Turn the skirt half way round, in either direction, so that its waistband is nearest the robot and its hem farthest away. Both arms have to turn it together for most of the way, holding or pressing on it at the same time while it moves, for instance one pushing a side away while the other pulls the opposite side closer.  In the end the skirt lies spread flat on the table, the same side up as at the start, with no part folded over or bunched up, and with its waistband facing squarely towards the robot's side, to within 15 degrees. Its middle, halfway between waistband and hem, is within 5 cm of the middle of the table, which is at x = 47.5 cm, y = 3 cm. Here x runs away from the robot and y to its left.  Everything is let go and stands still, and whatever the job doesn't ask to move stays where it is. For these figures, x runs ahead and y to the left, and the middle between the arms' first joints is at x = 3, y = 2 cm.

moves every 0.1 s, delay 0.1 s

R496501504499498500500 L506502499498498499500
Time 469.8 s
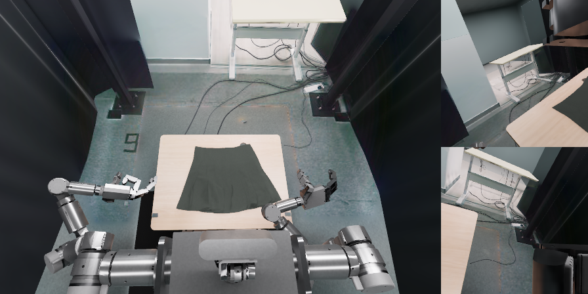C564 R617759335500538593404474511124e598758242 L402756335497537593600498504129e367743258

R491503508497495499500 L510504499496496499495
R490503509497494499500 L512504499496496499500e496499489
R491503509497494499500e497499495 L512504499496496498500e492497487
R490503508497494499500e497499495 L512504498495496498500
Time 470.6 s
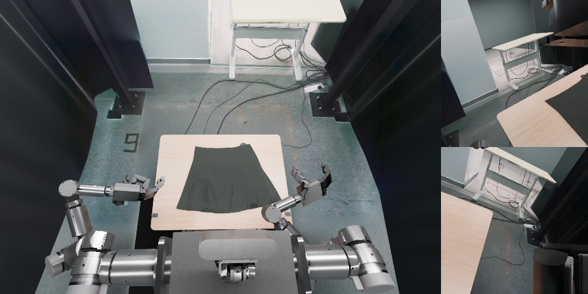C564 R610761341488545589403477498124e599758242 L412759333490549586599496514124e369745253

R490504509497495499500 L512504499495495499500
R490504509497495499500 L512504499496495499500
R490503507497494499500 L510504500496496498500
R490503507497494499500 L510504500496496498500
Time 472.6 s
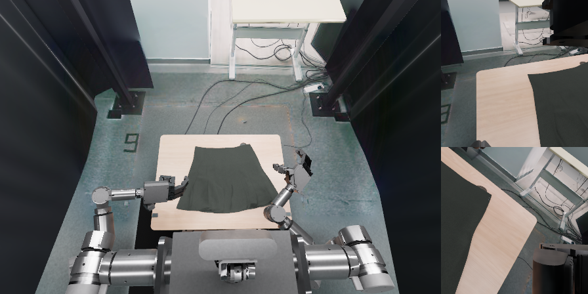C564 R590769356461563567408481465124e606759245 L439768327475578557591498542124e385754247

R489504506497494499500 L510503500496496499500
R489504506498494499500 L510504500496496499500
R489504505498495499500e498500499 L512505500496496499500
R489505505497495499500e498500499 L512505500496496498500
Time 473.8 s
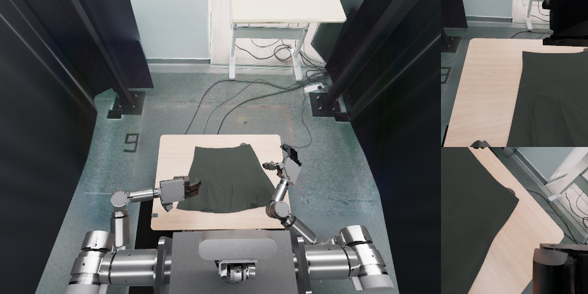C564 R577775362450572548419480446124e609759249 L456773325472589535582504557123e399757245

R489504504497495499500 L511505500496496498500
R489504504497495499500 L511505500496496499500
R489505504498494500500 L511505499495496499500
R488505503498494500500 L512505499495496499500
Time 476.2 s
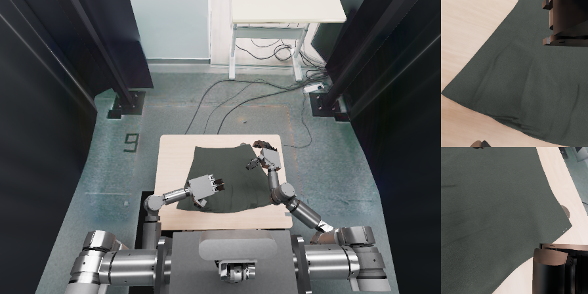C564 R553788369446584503449470419124e617755268 L487785320480597485562524575123e430754238

R490504501498495500500 L511506499495496499500
R490505501498495500500 L510506499495496499500
R489506500497494499500 L511506499495496499500
R489505500497494499500 L512507499495496499500
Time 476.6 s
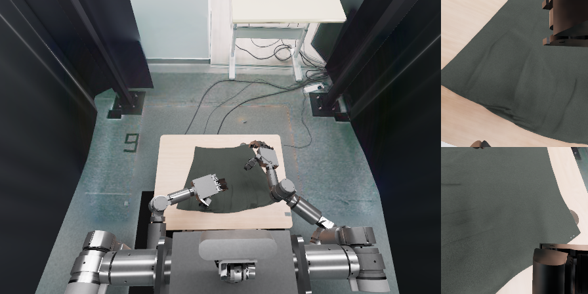C564 R550791369447585496455468417124e619754272 L492787319483596477558529576123e435753237

R490505500497494500500 L512507499496496499500
R490505500497494500500 L512507498495495499500
R490505501498495500500 L511506499495496499500
R490505500498495500500 L511506499496497499500
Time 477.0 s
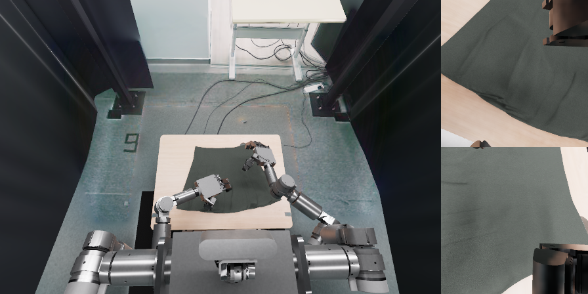C564 R546793370449585488461465415124e620751277 L498790318486594469554533577123e440750236

R490505499497495499500 L512507498495496499500
R490505499497494499500 L512507498495496499500
R490505500497494500500 L512507499495496499500
R490506500497494500500 L512507499495496499500
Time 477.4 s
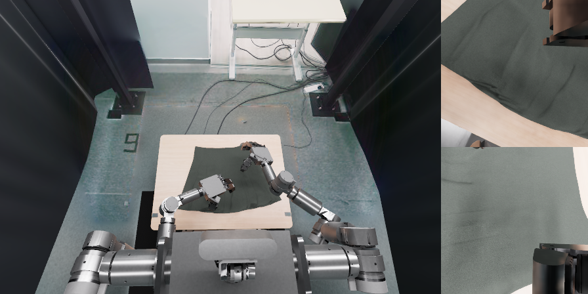C564 R543796369452585480467462414124e620749281 L503793317490592462550538578123e444748236

R490505499498495499500 L511506499496496499500
R490505498498495499500 L510507498495496499500
R490506498497494500500 L511508498495496499500
R491505499497494500500 L512508498495496499500
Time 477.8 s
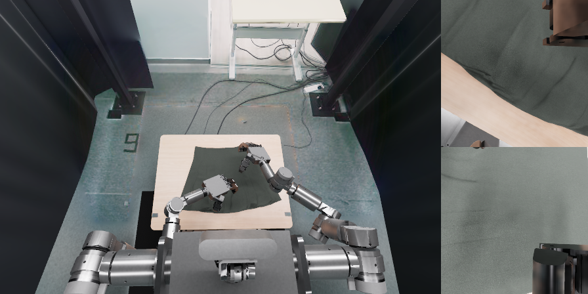C564 R540799369455585473474459413124e621747285 L508795316494589455547542578123e449746236

R491505499498494500500e496496506 L512508498495496499500
R490506499498494500500e495497506 L511507498495496499500
R491506498497495500500 L510507499495496499500
R492505499498496499500 L511508499496497499500
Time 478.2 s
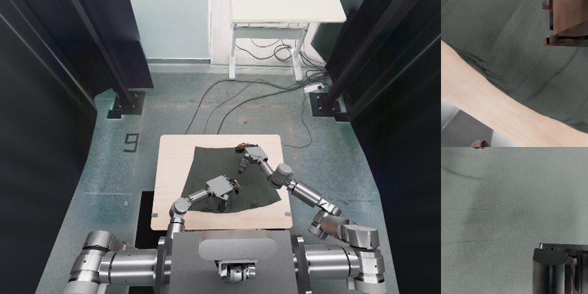C564 R538802369459585467480456413124e620744289 L513798315499586448543547577123e452744236

R492505499498497500500 L511508498497498499500
R492505499498496500500 L511508498497498500500e498502503
R492505499499496500500 L511508498497498500500e496503503
R492505499499497500500e493499502 L510509499498498500500
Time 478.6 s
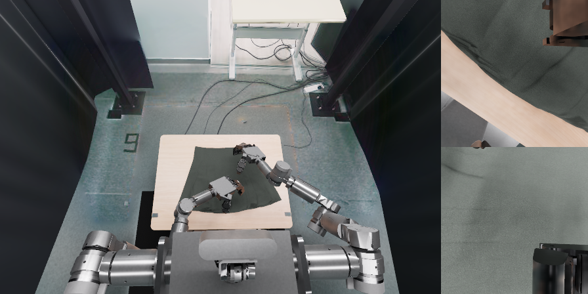C564 R536805369462585463483454413124e619742292 L518801314502583444541550576123e453743237

R492505499498497500500 L511509498497497499500
R492505499498497501500 L510508498497497499500
R495502499 L506504499
R496502499 L504505500e494504504
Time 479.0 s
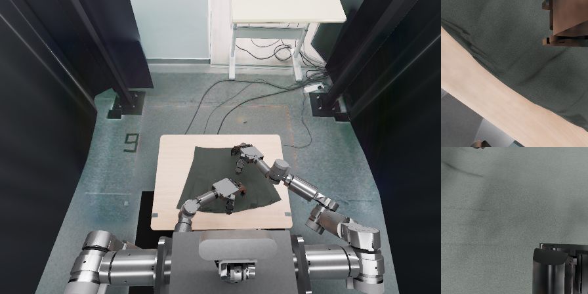C564 R534807369464584460486453413124e617741294 L522804313504581441540553575123e453743238

R495503500499498500500 L506508499e493505505
R495503499 L506508499499500501500
R496503500e495502498 L505507500
R495503499 L504507499
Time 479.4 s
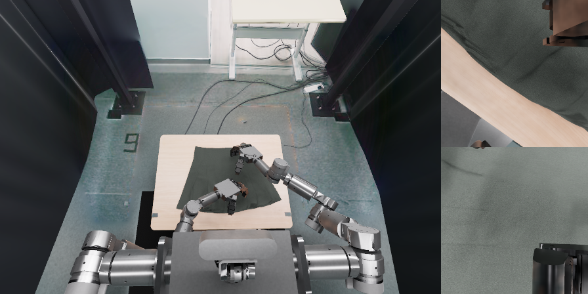C564 R534809369465584459487452413124e616741294 L524807313504580441539553575124e452744239

R495503499 L504506499499499500500
R496502499500499501500 L504506500
R496501499 L504505500e494504504
R496501499499499500500 L503504499e493504503
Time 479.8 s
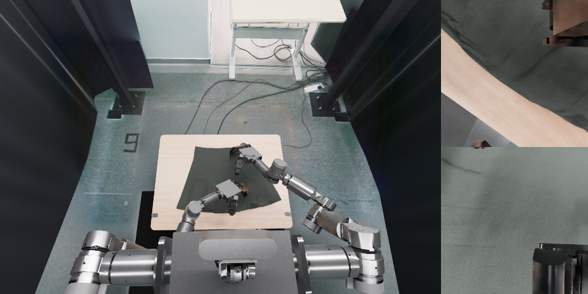C564 R533810369465584459487452413124e614741294 L526809313505580440539554575124e452744241

R496501499 L502504500
R496501500 L502504500499499500500
R496501499 L503503500
R496500499500499501500 L502503500
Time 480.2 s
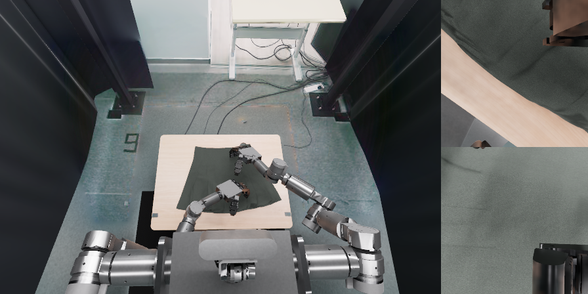C564 R533811369466584458487452413124e614741294 L527810312505579439539554574124e451745242

R496500499 L502503500
R496501499 L502503499
R496500499 L502503499
R497500499 L502503500
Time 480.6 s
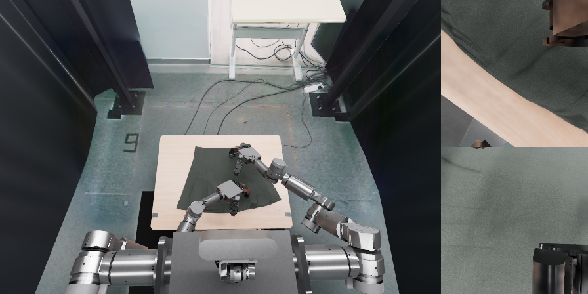C564 R532812369466584458488452413124e613741294 L528811312505579439538554575124e451745242

R497500499 L502502500
R496500499500499501500 L501502500
R496500499 L501503500e496503503
R497500499 L502503500e495503503
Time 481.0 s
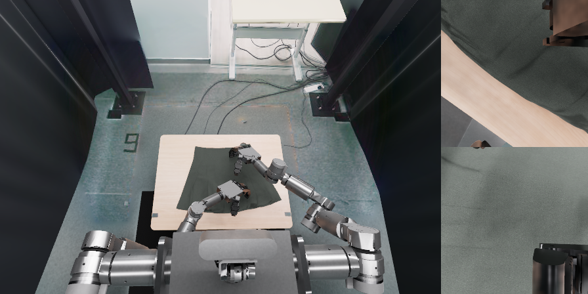C564 R532813369466584458489452413124e613741294 L529812312506579439539554575124e450745243

R497500499 L502502500
R496500499499499500500 L501502500499499500500
R496500499 L501503500
R497500500 L502502500
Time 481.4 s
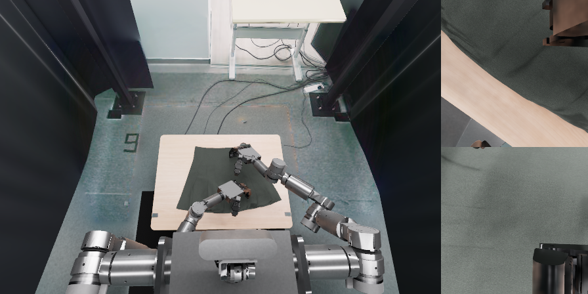C564 R532813369466584457489451414124e612741295 L529813312506579439538555574124e449746244

R497500499 L501501500
R496499499
R497499499
R497499499
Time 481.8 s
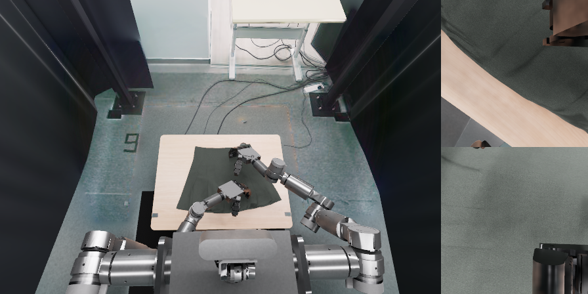C564 R532813369466584457489451414124e612740295 L529813312506579439538555574124e449746244

R498499499
hold
hold
hold
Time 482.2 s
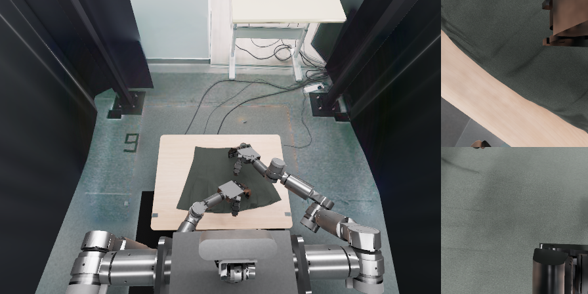C564 R531813369466583457489451414124e612740295 L529813312506579439538555574124e449746244

hold
R500501500 L500501500
R500502500 L500502500
R500502500 L500502500
R500503500 L500503500
R500503500 L500503500
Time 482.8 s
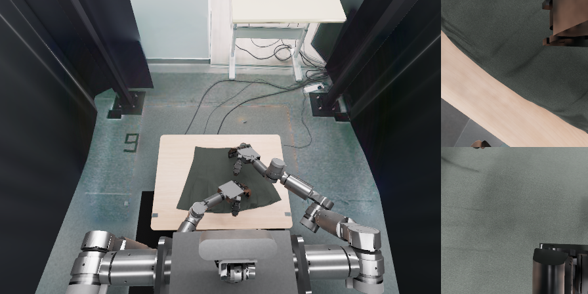C564 R531814369466584457489451414124e612740295 L529814312506579439538555574124e449746244

R500502500 L500502500
R500502500 L500502500
R500503500 L500502500
R500502500 L500503500
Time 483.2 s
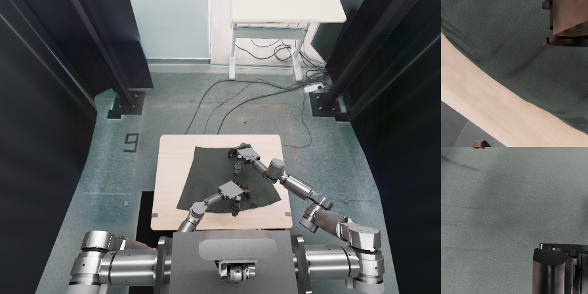C564 R531815369466584457489451413124e611741294 L529815312506579439538555574124e449746245

R500503500 L500503500
R500503500 L500502500
R500500500 L500500500
R500500500
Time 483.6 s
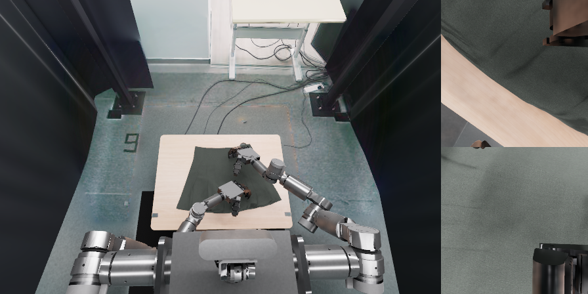C564 R531815369466584457490451413124e610741294 L529815312506579439538555574124e449746245

hold
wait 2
R500502500 L500502500
R500504500 L500504499
R500503499 L500503499
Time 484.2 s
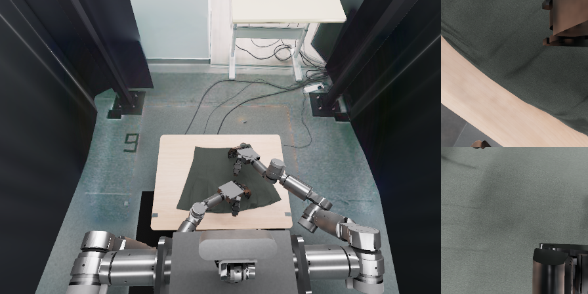C564 R531815370465583457490451413123e610741294 L530816313507579439538555575123e448746245

L499501499
R505500497 L494500496
R509500495500501500500 L489501493
R510501494 L488502492
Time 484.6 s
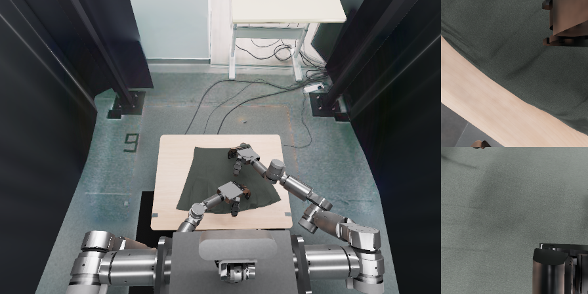C564 R532815368464583457490451413124e611742293 L528816311507579439538554575124e447747244

R509502495 L490502493
R509502494500501499500 L489502494
R510502493 L487501494
R510502492500502500500 L487501493500499500500
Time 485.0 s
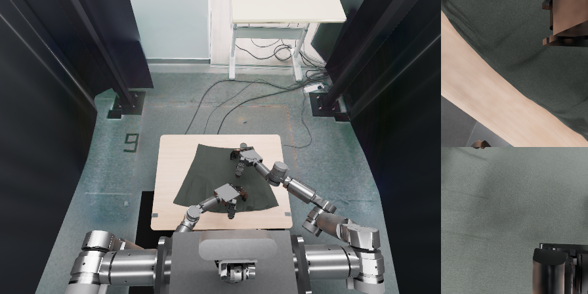C564 R535815366464583458489451413124e616744290 L523816308507579439538554575125e444748239

R509502493 L488502494
R509502492 L488502495
R510501491 L487501495500499500500
R510502491 L486501495
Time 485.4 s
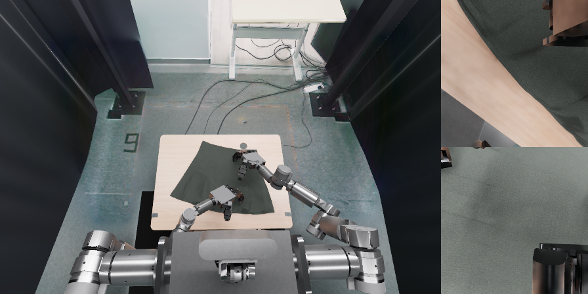C564 R539815362463583458488451414124e620746287 L518816306508579439538554575125e441749235

R508502492 L487501496
R508502491500501499500 L488501497500499501500
R509502489 L486502498501498501500e497500490
R508502488 L486502498
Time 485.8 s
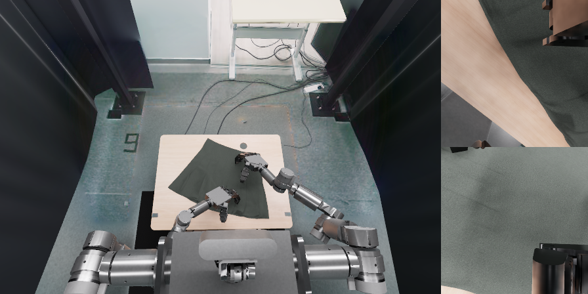C564 R542815358463583459487451414124e624747283 L512816305509579440536554576125e438750232

R508502489 L487501497499499500500
R508502489 L487501498500498500500
R507502488 L486502499500498501500
R507502487 L486502499500498500500
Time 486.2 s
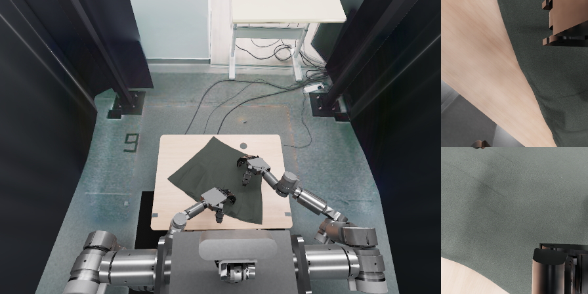C564 R545815353463583459487451414124e628749279 L507816304511579439534554577124e436751228

R507502488 L487502500500498500500
R506502488 L487501501500498500500
R505501487 L487501502500498501500
R505501487 L487502502500497501500
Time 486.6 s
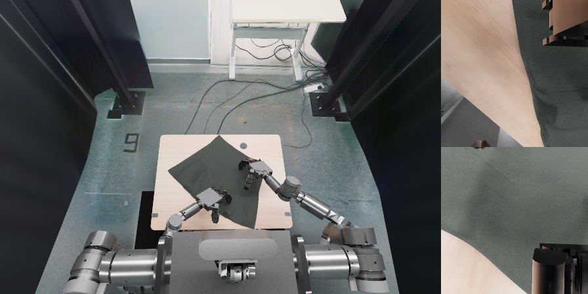C564 R547815348463583459487452414124e631750274 L502816304513579440532554578124e433751226

R505502487 L487502502
R504502487500499500500 L488502502500498500500
R503502486 L488501503500497500500
R503501486500499500500 L488501504500497501500
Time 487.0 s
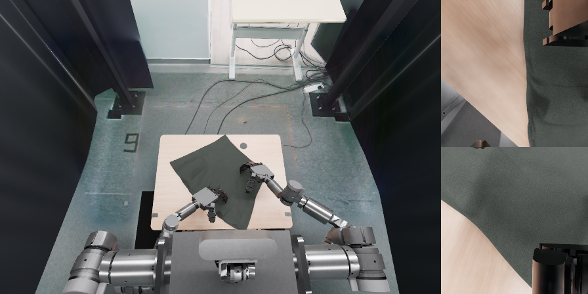C564 R548816343463583459488452413124e634751270 L497816305516579440529554579124e431751225

R503501487 L488502504500497501500
R502501487500498499500 L489502504501497501500
R501501486 L489501505500497501500
R501502486499499500500 L488501506500497500500
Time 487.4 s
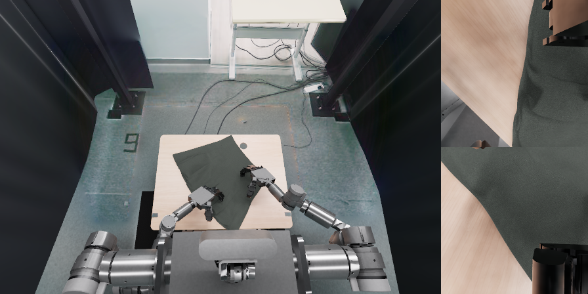C564 R549816337465584458489452413124e636751266 L492816307519579441525554580124e431752224

R501502487499498500500 L489502506501498501500
R500501487 L491502506500497501500e504499500
R499501486500498500500 L491501507500497500500e505499500
R499501486 L490501507500497500500
